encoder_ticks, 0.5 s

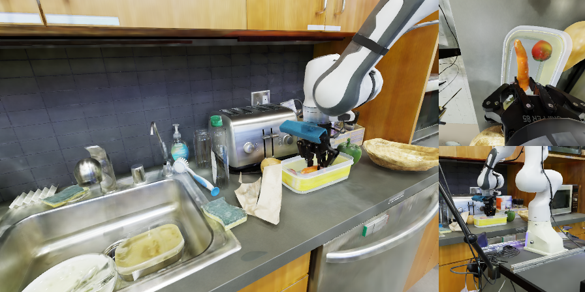R joints -2 11 4 -138 -10 150 96, 500 7 40, 0 -7 -100, 100 5 0, 33. Camera 80 531 366, 86 -38 -35, -43 -90 -6
2021,2176,2091,482,1934,3752,3141,33

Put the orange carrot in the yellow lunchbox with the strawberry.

2021,2176,2091,482,1933,3753,3141,48
